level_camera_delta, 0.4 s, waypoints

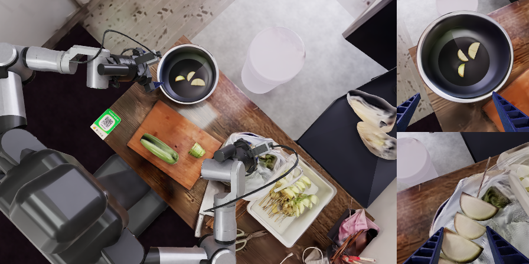R 209 1124 -4, 52 82 24, 42 0 -91, 58. L -162 1121 310, 58 79 20, 32 0 -95, 102. Camera 1325, 0 100 6, 100 0 0

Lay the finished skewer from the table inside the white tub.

R612483382500488500496 L500500500500500500501
